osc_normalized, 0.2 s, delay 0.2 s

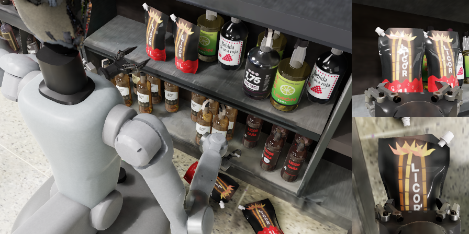R 375 -252 99, 10 9 -99, -99 13 -8, 82. L 486 135 577, 91 -38 15, -38 -92 -2, 96. Camera -429 -575 1427, 58 35 -73, 52 -86 0

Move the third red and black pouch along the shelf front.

[-0.039, 0.182, 0.215, -0.045, -0.264, 0.262, 0.11, -0.069, -0.012, -0.008, 0.025, 0.030, -0.154, -0.99]
